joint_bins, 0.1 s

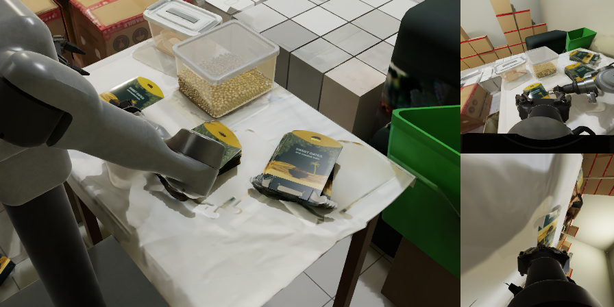R joints -19 78 -74 80 -58 -24 -15, 397 272 8, 48 71 -51, -7 62 79, 0. L joints 115 -67 -68 -134 -13 31 36, 300 326 191, 75 -23 -62, -37 -92 -10, 89. Camera -142 -837 1033, 45 54 -71, 77 -64 0

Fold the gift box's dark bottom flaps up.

128 128 128 128 128 128 126 0 122 132 137 130 143 127 135 255
